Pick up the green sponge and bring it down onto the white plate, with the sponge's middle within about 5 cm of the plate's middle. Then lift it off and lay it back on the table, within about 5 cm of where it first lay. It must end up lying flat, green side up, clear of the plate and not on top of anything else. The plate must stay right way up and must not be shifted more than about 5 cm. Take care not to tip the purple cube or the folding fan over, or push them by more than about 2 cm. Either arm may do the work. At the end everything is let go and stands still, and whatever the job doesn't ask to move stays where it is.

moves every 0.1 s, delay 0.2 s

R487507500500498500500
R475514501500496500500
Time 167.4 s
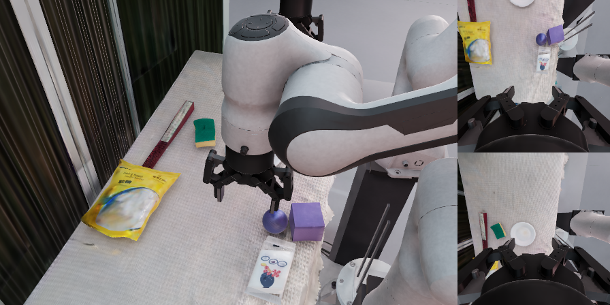C545 R536646483502600501597498477085e650560454 L504645361498600498597501475085e620561334

R466521501500494500500
R467520501500494500500
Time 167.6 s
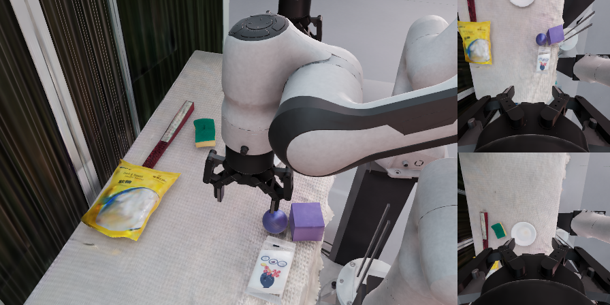C545 R534648484502600501598499479085e647559455 L504645361498600498597501475085e620561334

R469517501500495500500
R479511500500497500500
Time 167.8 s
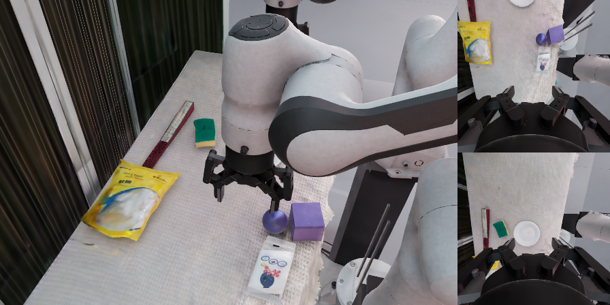C545 R527652484502600501599498484085e638556458 L504645361498600498597501475085e620561334

R478514501500496500500
R476516501500495501500
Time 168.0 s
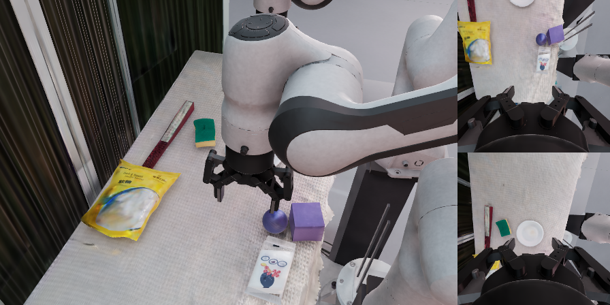C545 R521656484502600501599498486085e632554459 L504645361498600498597501475085e620561334

R469522501500495500500
R478516501500496499500
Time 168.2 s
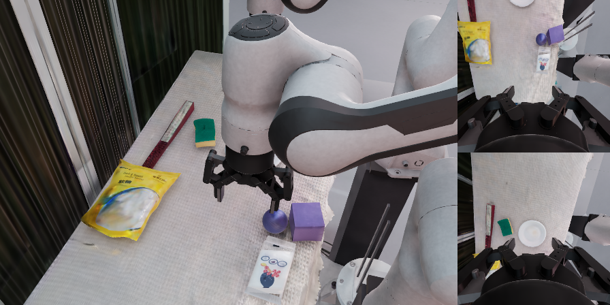C545 R517658484501600501599499490085e626553461 L504645361498600498597501475085e620561334

R480514501500496500500
R478516500500495501500
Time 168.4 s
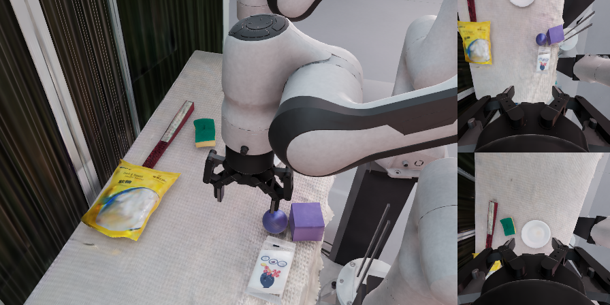C545 R511663484501600500600499493085e619552462 L504645361498600498597501475085e620561334

R471525500500494500500
R478519501500496499500
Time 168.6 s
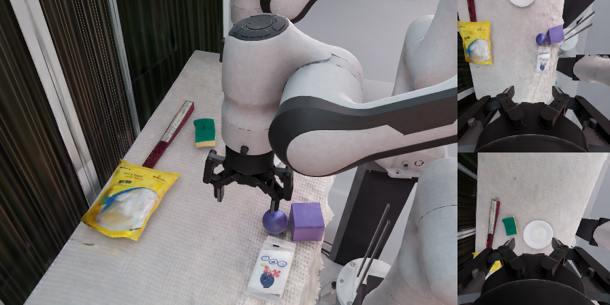C545 R508665484501600500600499496085e614552464 L504645361498600498597501475085e620561334

R480515501500497500500
R480517501500496501500
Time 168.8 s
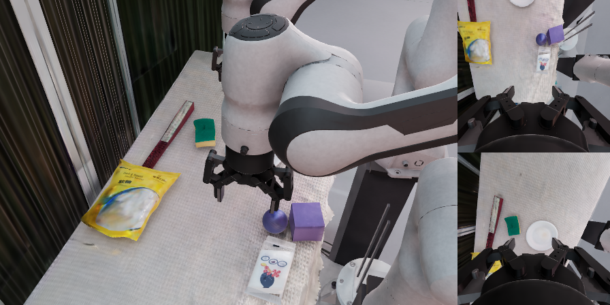C545 R502671484501600500600499500085e607553465 L504645361498600498597501475085e620561334

R473528500499494500500
R480521501499496500500
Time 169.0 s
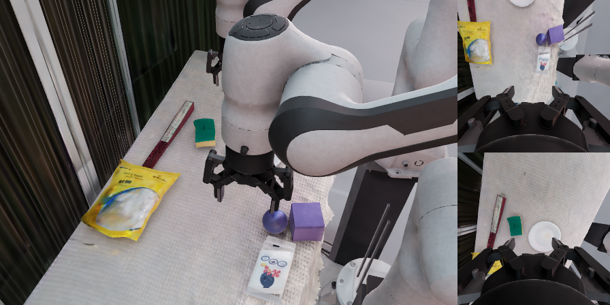C545 R499673484501600500600499502085e601554466 L504645361498600498597501475085e620561334

R482517501500497500500
R482519500500495501500
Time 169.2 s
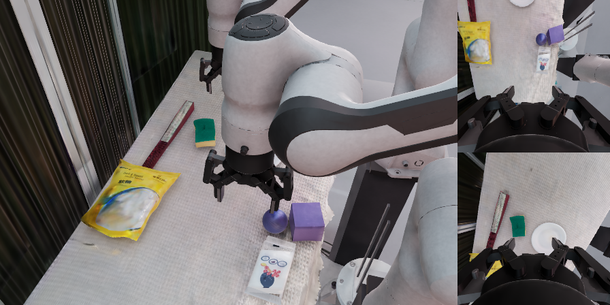C545 R494679484501600500600499506085e595555467 L504645361498600498597501475085e620561334

R477529500500494500500
R482523501500496500500
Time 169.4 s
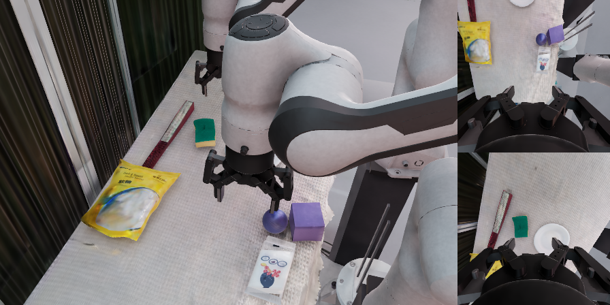C545 R491681484500600500600500509085e590557468 L504645361498600498597501475085e620561334

R488514501
R491511500
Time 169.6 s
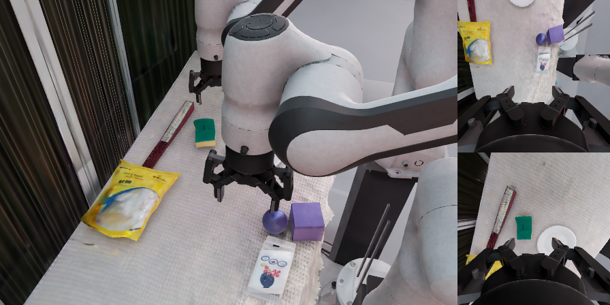C545 R486688484500600500599500512085e584559469 L504645361498600498597501475085e620561334

R490517499
R490516500500499500500
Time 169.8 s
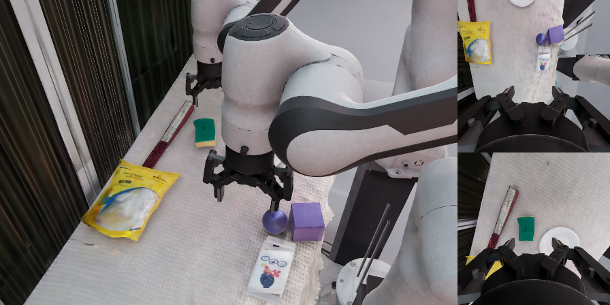C545 R484690485500600500599500513085e581560470 L504645361498600498597501475085e620561334

R493510500
R495506500
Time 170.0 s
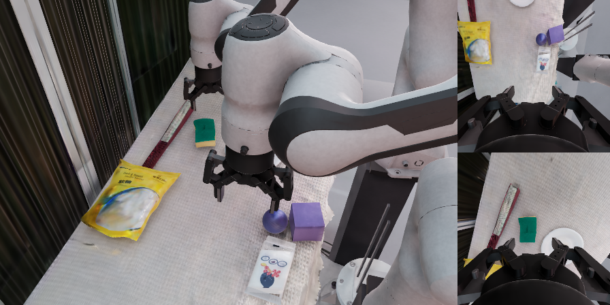C545 R482694484500600500599500513085e577562470 L504645361498600498597501475085e620561334

R495507500
R495508500
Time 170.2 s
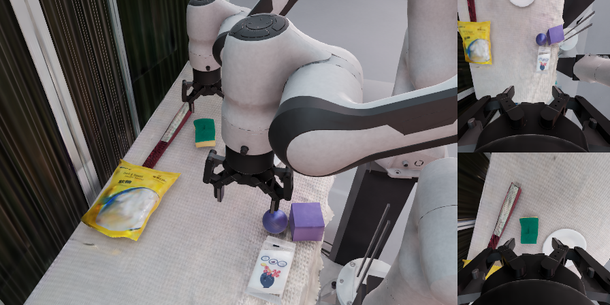C545 R481695484500600500599500514085e576563470 L504645361498600498597501475085e620561334

R495508500
R495507500500499500500
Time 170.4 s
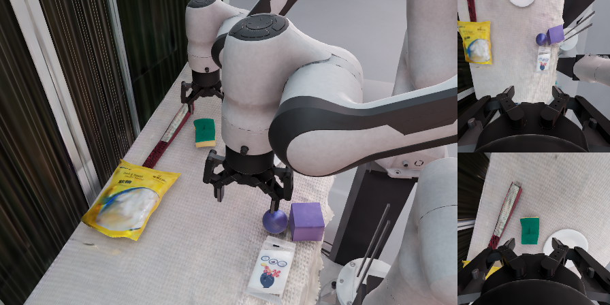C545 R481696484500600500599500514085e574564471 L504645361498600498597501475085e620561334

R496505500
R498503500
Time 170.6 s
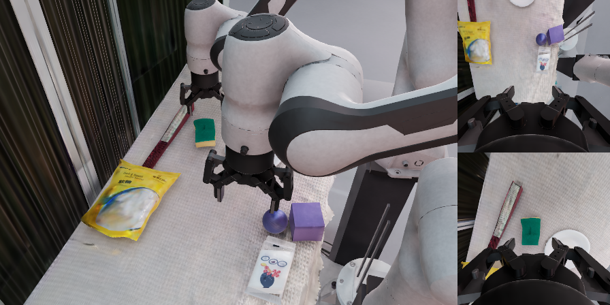C545 R480698485500600500599500514085e573564471 L504645361498600498597501475085e620561334

hold
hold
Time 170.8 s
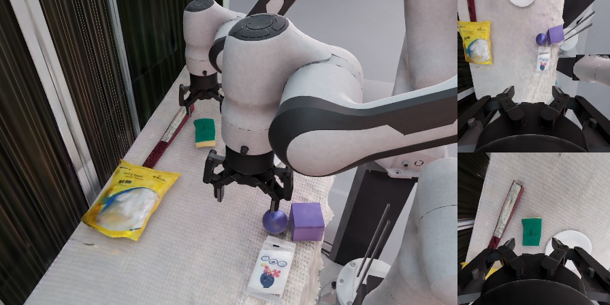C545 R479698484500600500599500514085e572565471 L504645361498600498597501475085e620561334

hold
R497515501
R495526502500501500500
R495527503
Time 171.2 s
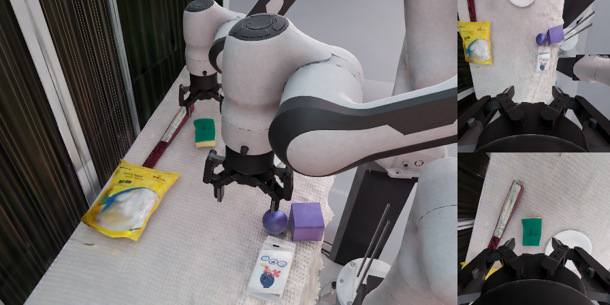C545 R479699484500600500599500515085e571565471 L504645361498600498597501475085e620561334

R496520502
R499512501
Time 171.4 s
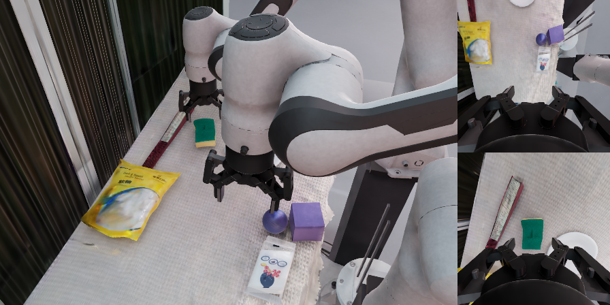C545 R478705485500600499599500514085e568568472 L504645361498600498597501475085e620561334

R500514500
R499514500
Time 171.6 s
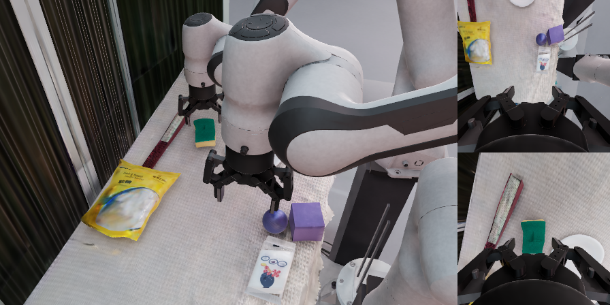C545 R478708485500600499599500514085e566570472 L504645361498600498597501475085e620561334

R499510500
R499507501
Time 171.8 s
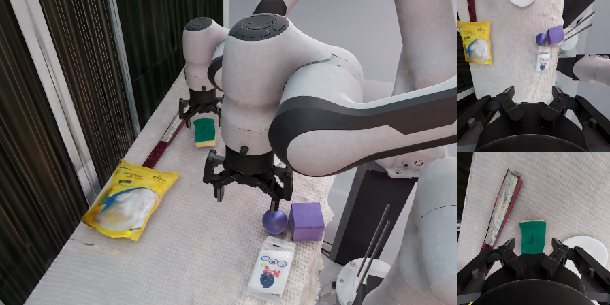C545 R478712485500600499599500514085e564571473 L504645361498600498597501475085e620561334

R500507500
R499507501
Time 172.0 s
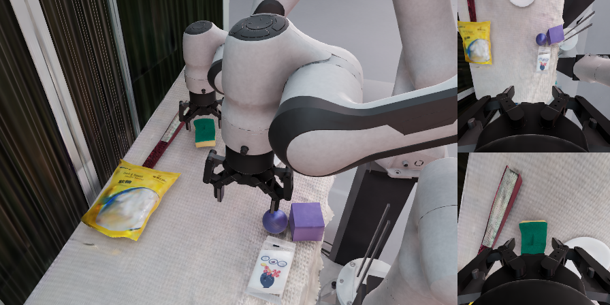C545 R478714485500600499599500514085e563572473 L504645361498600498597501475085e620561334

R499507500
R499505501500501500460
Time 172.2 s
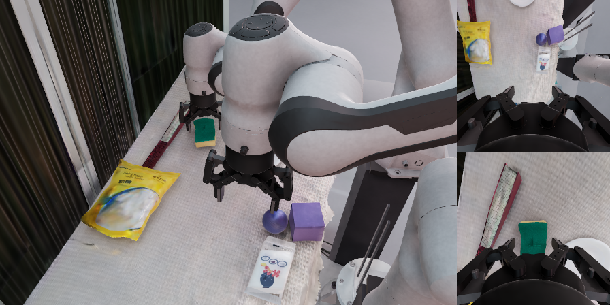C545 R478715485500600499599500514085e562573473 L504645361498600498597501475085e620561334

R500503500500501500460
R500501500501500500460
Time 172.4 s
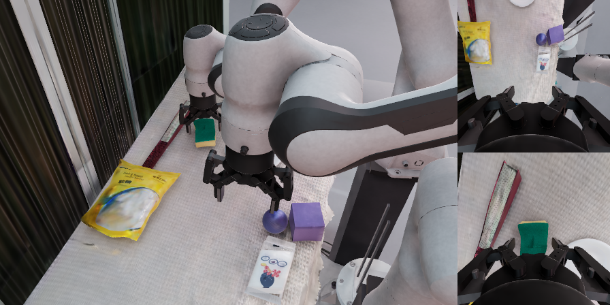C545 R478716485500600499599500514082e561573473 L504645361498600498597501475085e620561334

R500500500500500500460
R500500500500500500460
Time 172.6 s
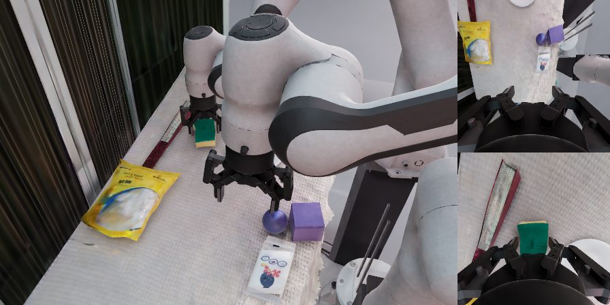C545 R478717485500600499599500513066e561574473 L504645361498600498597501475085e620561334

R500501500500500500460
R500501500500500500460
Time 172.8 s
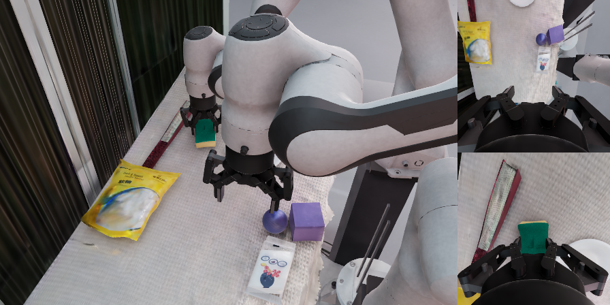C545 R478717485500600500599500514051e561574473 L504645361498600498597501475085e620561334

R500501500500500500460
R500487500
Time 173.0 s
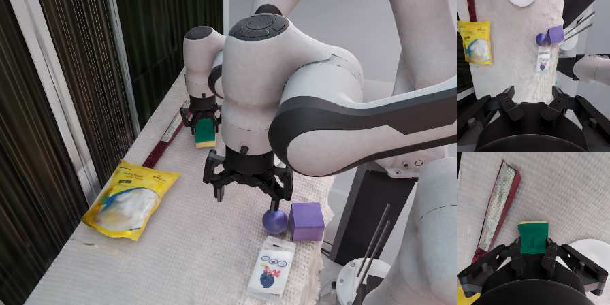C545 R478717485500600500599500513051e561574473 L504645361498600498597501475085e620561334

R500473500
R513460495
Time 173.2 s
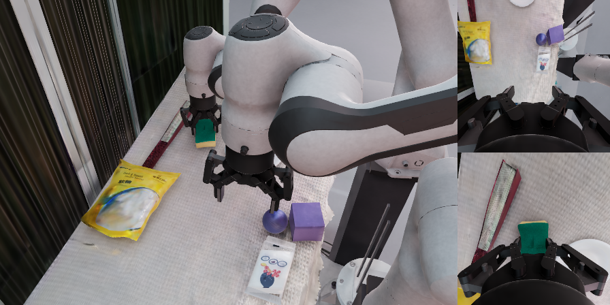C545 R478716485500600500599500513051e561573473 L504645361498600498597501475085e620561334

R526459490
R535476485
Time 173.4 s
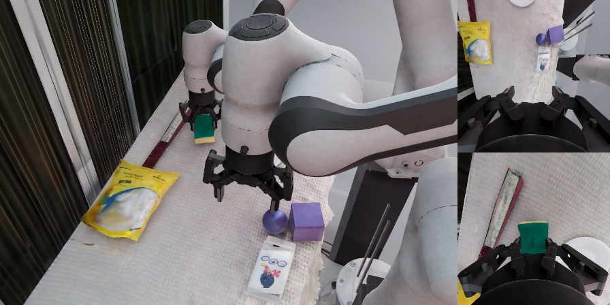C545 R478710485500600500599500513051e565570472 L504645361498600498597501475085e620561334

R534489485
R531498486
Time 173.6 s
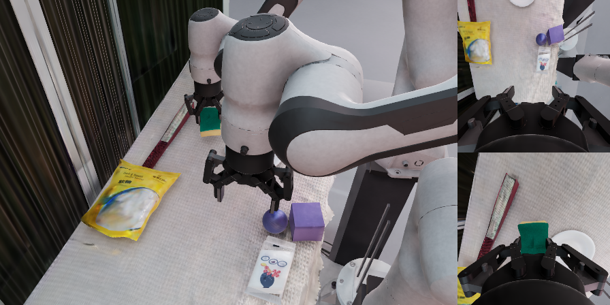C545 R484702483500600500599500514051e572565471 L504645361498600498597501475085e620561334

R531499487
R531499487
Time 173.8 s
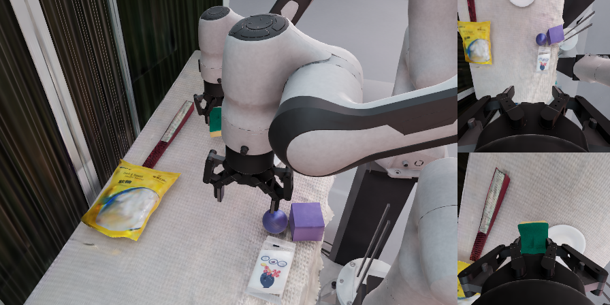C545 R490701480501600500599499514051e578562469 L504645361498600498597501475085e620561334

R530501487
R518501492
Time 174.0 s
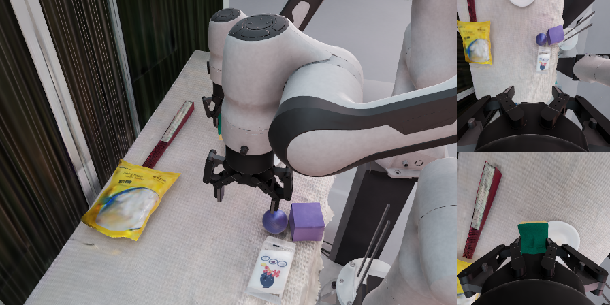C545 R497701477501600500599500514051e582560468 L504645361498600498597501475085e620561334

R514501494
R512503494
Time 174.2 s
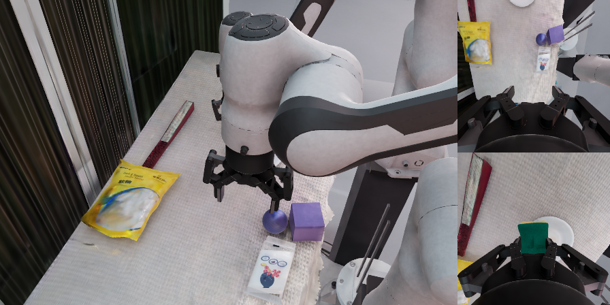C545 R502702475500600500599500514051e585558467 L504645361498600498597501475085e620561334

R515504493
R512502494
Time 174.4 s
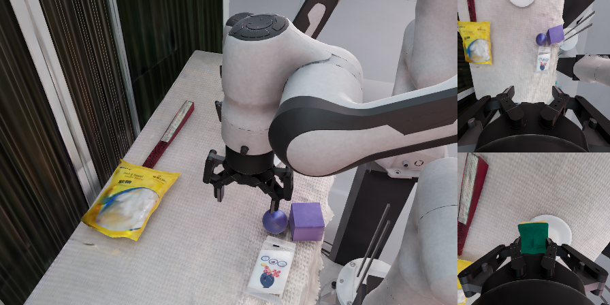C545 R505702474500600500599500514051e586558467 L504645361498600498597501475085e620561334

R509500496
R507500497
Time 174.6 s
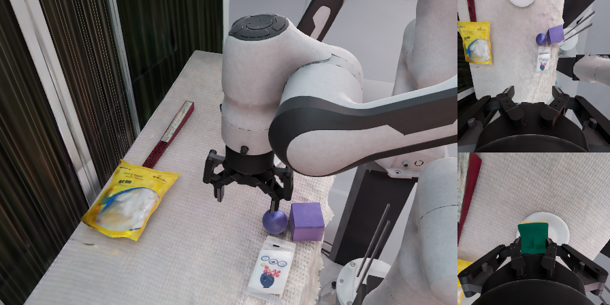C545 R508704472500600500599500514051e587557466 L504645361498600498597501475085e620561334

R507501496
R507501497
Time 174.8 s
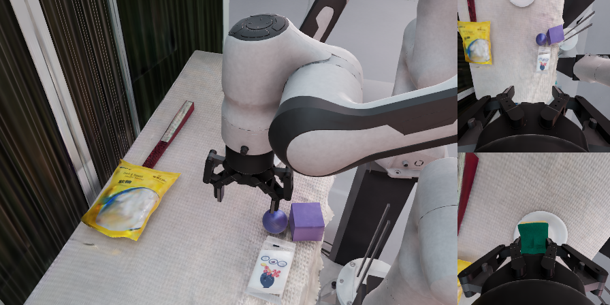C545 R509704472500600500599500514051e588557466 L504645361498600498597501475085e620561334

R507501496
R506500497
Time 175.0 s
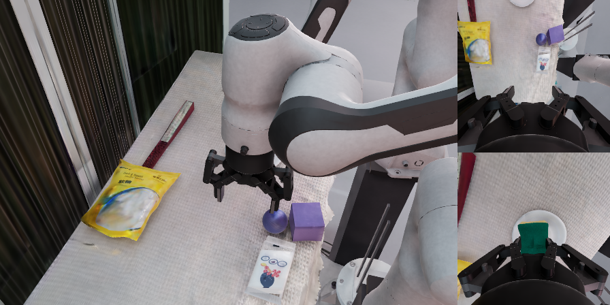C545 R510704471500600500599500514051e588557466 L504645361498600498597501475085e620561334

R503499498
hold
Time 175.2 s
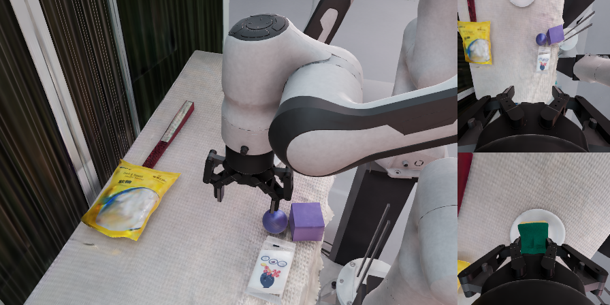C545 R512705471500600500599500514051e589557466 L504645361498600498597501475085e620561334

hold
hold
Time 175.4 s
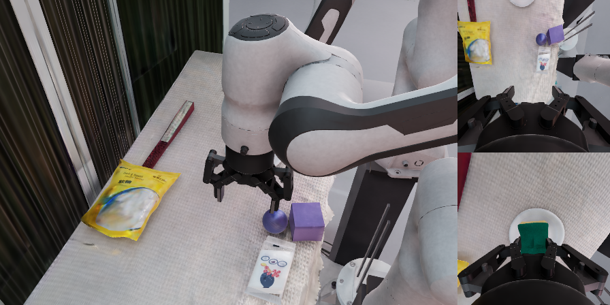C545 R512705470500600500599500514051e589557466 L504645361498600498597501475085e620561334

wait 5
R504510497
R508517495
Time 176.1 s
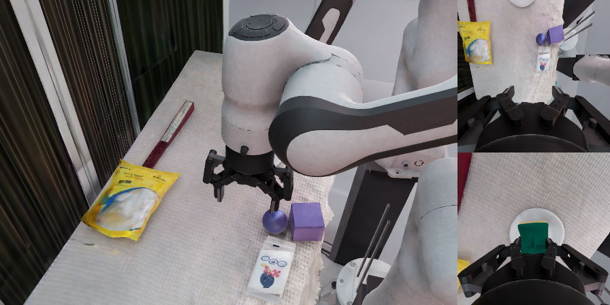C545 R512704470500600500599500513051e590556466 L504645361498600498597501475085e620561334

R508521495
R503513498
